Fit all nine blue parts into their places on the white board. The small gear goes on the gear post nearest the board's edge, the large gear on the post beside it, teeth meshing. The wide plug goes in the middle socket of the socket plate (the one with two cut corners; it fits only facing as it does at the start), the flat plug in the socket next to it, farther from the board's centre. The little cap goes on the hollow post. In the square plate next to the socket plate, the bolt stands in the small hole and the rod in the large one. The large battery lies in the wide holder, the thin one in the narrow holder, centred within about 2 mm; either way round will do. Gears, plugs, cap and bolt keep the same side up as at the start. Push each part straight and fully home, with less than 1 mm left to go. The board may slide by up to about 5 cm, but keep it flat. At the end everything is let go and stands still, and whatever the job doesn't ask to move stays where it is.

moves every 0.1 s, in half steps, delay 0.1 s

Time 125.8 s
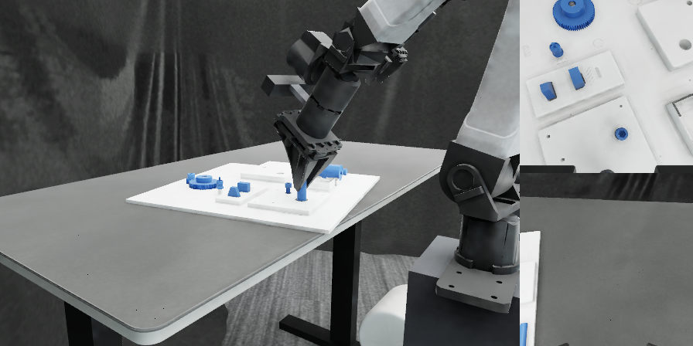C513 R571501520441568544558498581073 L517545426460580545575500566013

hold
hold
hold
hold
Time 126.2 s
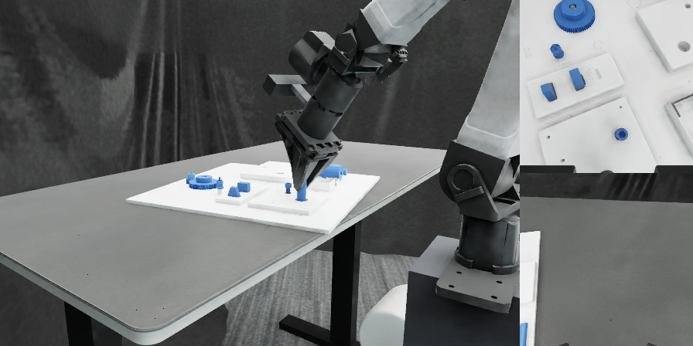C513 R571501520441568544558498581073 L517545426459579546575500566013

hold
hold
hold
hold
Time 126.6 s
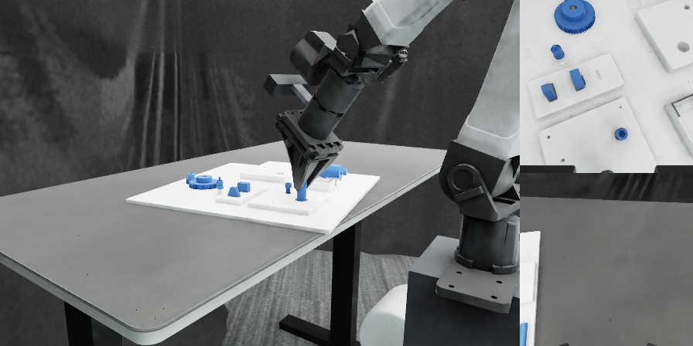C513 R571501520441568544558498581073 L517545426459578546575500566013

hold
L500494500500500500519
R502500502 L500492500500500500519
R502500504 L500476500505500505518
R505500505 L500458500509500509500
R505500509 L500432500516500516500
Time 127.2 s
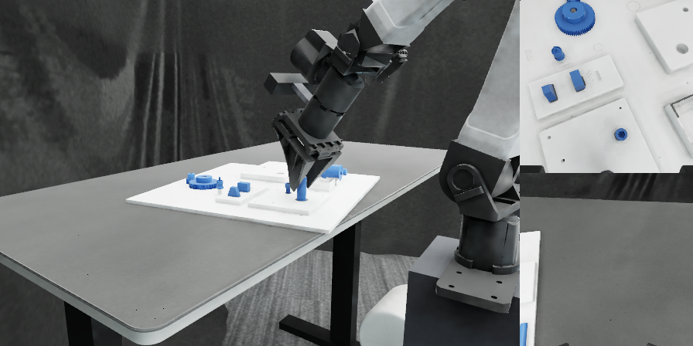C513 R571501520441568544558498581073 L516544426458577548575500566032

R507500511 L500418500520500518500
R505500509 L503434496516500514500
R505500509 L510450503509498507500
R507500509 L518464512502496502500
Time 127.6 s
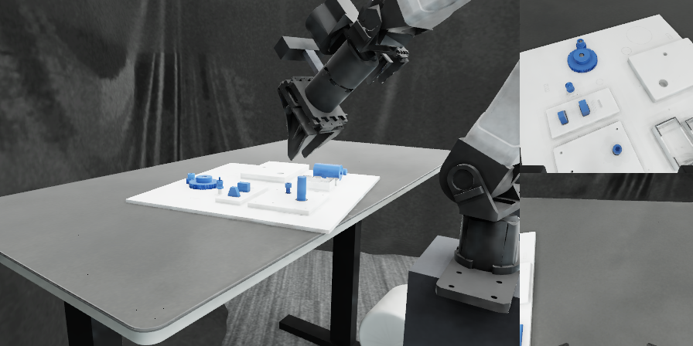C513 R572501522442568545559498580073 L515531427449565557575500566031

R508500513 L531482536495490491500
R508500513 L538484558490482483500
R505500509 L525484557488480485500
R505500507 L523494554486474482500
